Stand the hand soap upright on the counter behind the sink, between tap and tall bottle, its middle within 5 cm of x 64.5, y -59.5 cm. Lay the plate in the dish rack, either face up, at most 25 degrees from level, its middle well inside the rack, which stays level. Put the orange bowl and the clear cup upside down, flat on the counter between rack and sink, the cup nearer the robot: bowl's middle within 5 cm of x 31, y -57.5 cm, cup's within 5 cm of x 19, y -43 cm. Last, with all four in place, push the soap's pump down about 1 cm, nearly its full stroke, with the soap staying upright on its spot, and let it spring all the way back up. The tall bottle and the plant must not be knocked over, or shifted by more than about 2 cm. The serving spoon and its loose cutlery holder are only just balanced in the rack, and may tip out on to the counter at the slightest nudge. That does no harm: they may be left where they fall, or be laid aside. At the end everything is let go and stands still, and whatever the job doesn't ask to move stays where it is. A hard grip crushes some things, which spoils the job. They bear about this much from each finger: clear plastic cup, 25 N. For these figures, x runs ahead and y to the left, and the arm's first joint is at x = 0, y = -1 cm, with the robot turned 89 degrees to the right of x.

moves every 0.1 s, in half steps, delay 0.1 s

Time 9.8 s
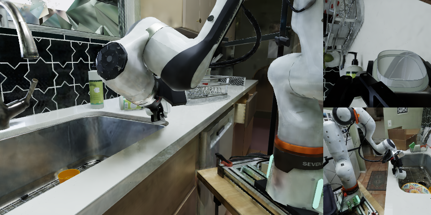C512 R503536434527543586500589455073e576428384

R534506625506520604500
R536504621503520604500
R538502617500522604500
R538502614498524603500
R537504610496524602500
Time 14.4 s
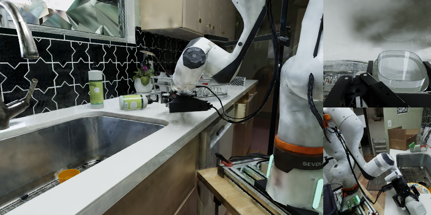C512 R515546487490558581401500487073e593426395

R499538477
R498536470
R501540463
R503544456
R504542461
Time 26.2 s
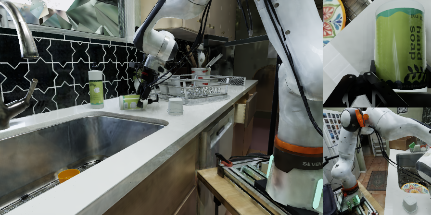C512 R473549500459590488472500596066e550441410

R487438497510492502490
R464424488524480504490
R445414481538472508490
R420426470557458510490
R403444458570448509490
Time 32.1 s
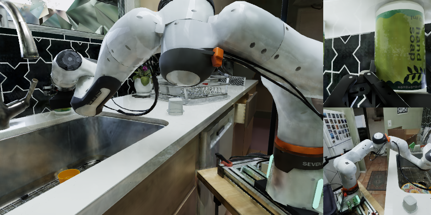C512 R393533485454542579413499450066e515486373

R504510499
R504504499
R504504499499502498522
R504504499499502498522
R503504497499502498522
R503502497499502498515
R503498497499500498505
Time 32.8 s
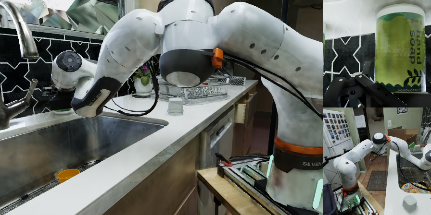C512 R393535485455542579413500450088e515486373

R503494497
R503494497
R503494497
R503494497
R503494497
R503496500
R504498499
R509496492
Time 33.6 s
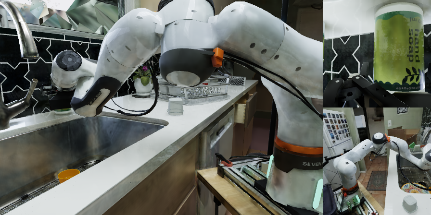C512 R393534484454542579413499450088e515486373

R513494481
R523484462
R533474446
R557478440496500495500
R577486439492498494500
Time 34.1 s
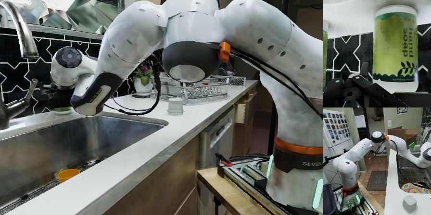C512 R395532479455543578413500450088e517483369

R595518452485496489500
R604544463482492484500
R599576462476488481500
R587598451472484479500
R562610428469482479500
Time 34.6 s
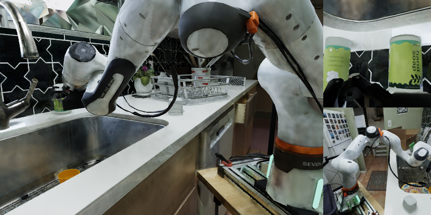C512 R411539470458554573414503449088e524471361

R543612407468480480500
R525612396466480481500
R517610392467480483500
R514608398467482483500
R516608403469482482500
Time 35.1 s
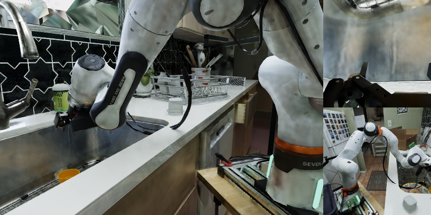C512 R418564450460573555421504438088e528463366

R516598419473486483500
R517588436477488485500
R516566460483492488500
R515550480487496490500
R513528503492500494500
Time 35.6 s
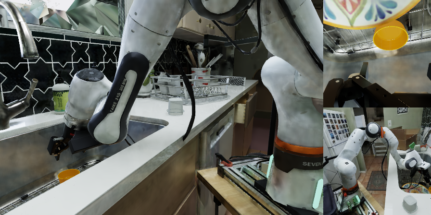C512 R420581430462584538429500430088e527461372

R510514518
R509506526
R509504529
R509506529
R508506525
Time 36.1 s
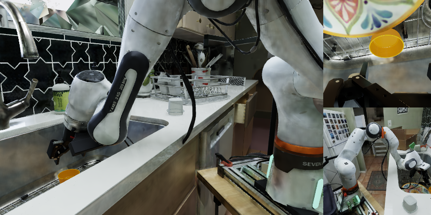C512 R420583429463586535430498429088e527460375

R504504517
R499504508
hold
R495502497
R496500498
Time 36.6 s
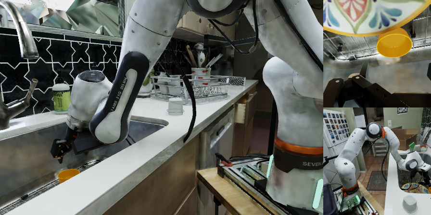C512 R422584432464586536429500430088e527460376

hold
hold
hold
hold
R497512503
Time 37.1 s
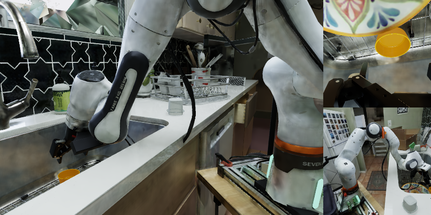C512 R421584432464586535429499430088e527460376

R494522505
R485548510
R474570516
R465588524
R457600530
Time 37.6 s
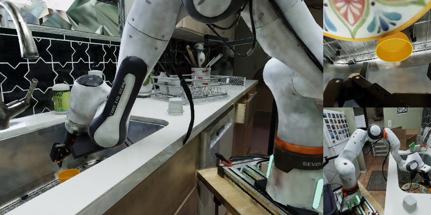C512 R421589432466587535428500430088e524464377

R456592531
R456580529502498506500
R461558522501498507500
R465540514501498507500
R472522507501498507500
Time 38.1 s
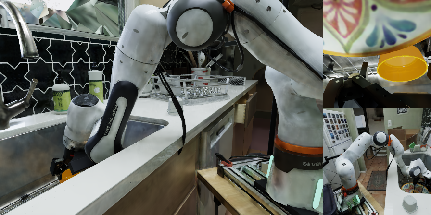C512 R417603437467587536428502431088e518475381

R478512502501498507500
R484508500501498507500
R489506499499498506500
R489506499499498506500
R490506501499498506500
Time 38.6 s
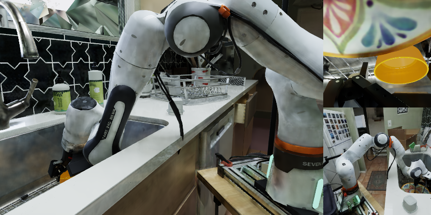C512 R415604438467587536428502430088e517478382

R492506499
R494506499
R497504500
hold
hold
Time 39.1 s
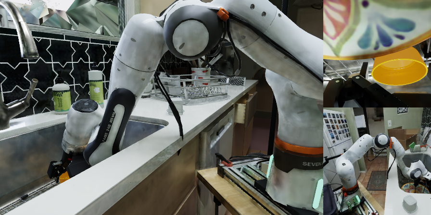C512 R414605438464586536428500430088e516479382

hold
hold
hold
hold
hold
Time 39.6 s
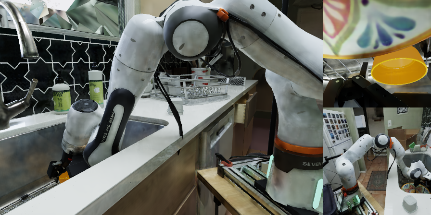C512 R414605438464586536429500430088e516479382

R502498499500502500460
R502498499500502500460
R502498499500502500460
R502498499500500500460
R502500499500500500460
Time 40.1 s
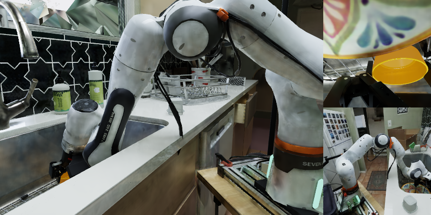C512 R414605438464586536429500430074e516479382

R502500499500500500460
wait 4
R502488499
R502478499
R507452505503498495490
R513428510506496492490
R533400527515486477490
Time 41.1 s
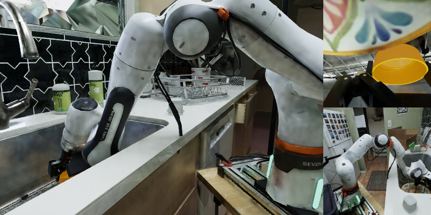C512 R413602438463586536429499429074e517477381

R552378540523478465490
R576364559535468448490
R593358574540460435490
R605358582542456426490
R609360587541452421490
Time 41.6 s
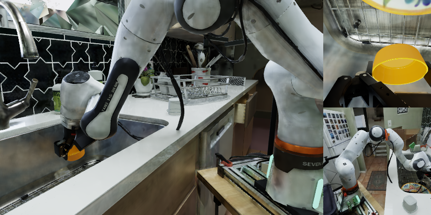C512 R419582447477586546446528421074e523465380

R608360589539452416490
R607360591538452414490
R604360590534454412490
R597356591531454412490
R596364597528456409490
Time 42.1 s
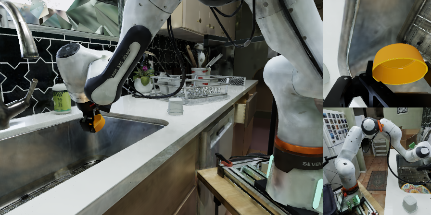C512 R440557465506577563501563423074e533452382

R596372602527458407490
R602394610523462406490
R607414619520466405490
R613436627516468403490
R618452636515472402490
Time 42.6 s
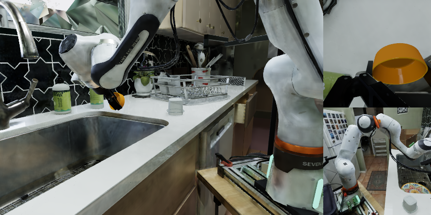C512 R457541482527561575552556436074e536448384

R621464636512476402490
R620474635512478402490
R603488617511482413490
R587498602510486424490
R559510574509492445490
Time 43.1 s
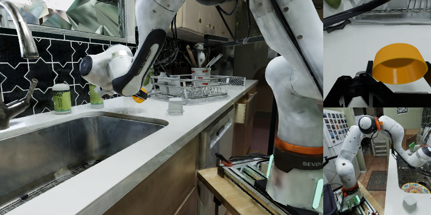C512 R480538504544537582583517447074e533451389

R536516553509494461490
R515512534509496477490
R502508524510496487490
R494496518509498492490
R490486519509498495490
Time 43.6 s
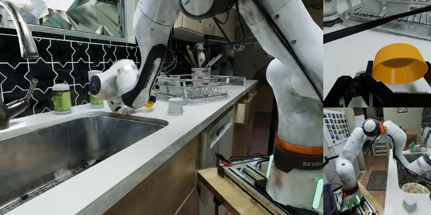C512 R488544511549528583586500449074e529457391

R490484516509498498490
R490484516509498498490
R490484516509498498490
R490484516509498498490
R492486515507498499490
R495488512
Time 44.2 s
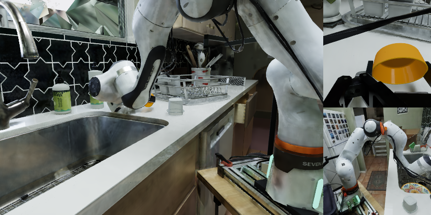C512 R487543512548526584587499450074e528457391

R498492507
R500496503
hold
hold
R500502497
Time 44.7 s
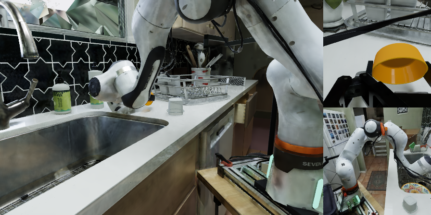C512 R486542513548524584587500450074e527458391

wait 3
R502504499
R502508499
R502516499
R502524499
R502534499
R500540500
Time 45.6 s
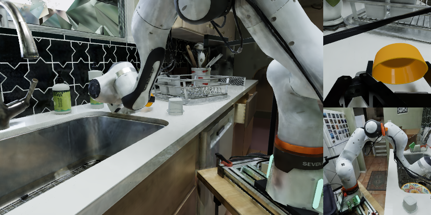C512 R486544513548524584587500450074e527459391

R499548498
R498560494
R494568487491500502490
R490576482487500506490
R484584472482498510490
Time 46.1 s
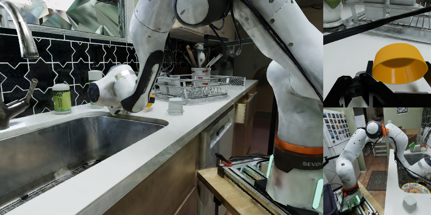C512 R486544513549521585586501450074e526460391

R482590463476498512490
R479596455472498516490
R482600453469500516490
R487594459467500517490
R492580465472502516490
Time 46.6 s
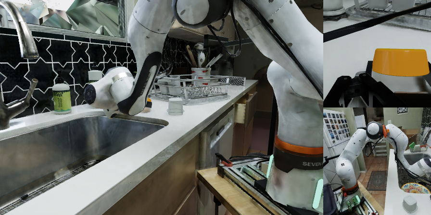C512 R482550508548526584587500451075e526461392

R494570471473502515490
R493574470473500515490
R493574470475500513490
R493574470476498512490
R493574470476498512490
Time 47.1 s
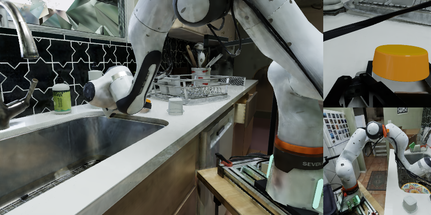C512 R482551508548530583586500450074e526460393

R493574470476498512490
R493574470477498514490
R493572470477498514490
R493572470477498514490
R493572470479498512490
R493540470479498512490
R493506470479498512490
R493506470478498511514
R498506473479498509514
R503508479482500507514
R507512484484500506507
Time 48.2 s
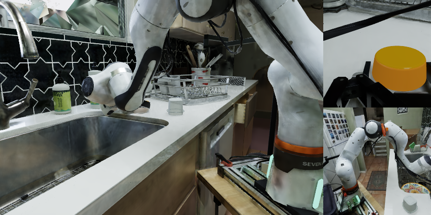C512 R480550506546534582587502450085e528458393

R508516485485500504500
R508516485485500504500
R507512486488500502500
R505506491491500502500
R502502496
